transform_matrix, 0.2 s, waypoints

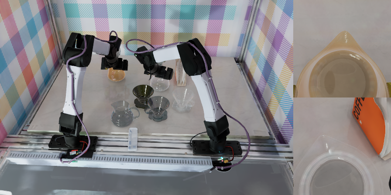R 433 -66 91, 67 -31 -68, -39 -92 4, 93. L 508 192 70, 60 2 -80, 0 -100 -3, 92. Camera -695 -44 843, 77 4 -63, 5 -100 0
right matrix: 0.637 -0.386 0.668 0.433 -0.233 -0.922 -0.310 -0.066 0.735 0.042 -0.677 0.091; gripper: 0.093
left matrix: 0.802 0.000 0.598 0.508 -0.015 -1.000 0.021 0.192 0.598 -0.026 -0.801 0.070; gripper: 0.092

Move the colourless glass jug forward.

right matrix: 0.618 -0.385 0.686 0.447 -0.254 -0.923 -0.290 -0.066 0.744 0.005 -0.668 0.085
left matrix: 0.754 0.001 0.657 0.509 0.001 -1.000 0.001 0.187 0.657 0.000 -0.754 0.146; gripper: 0.093
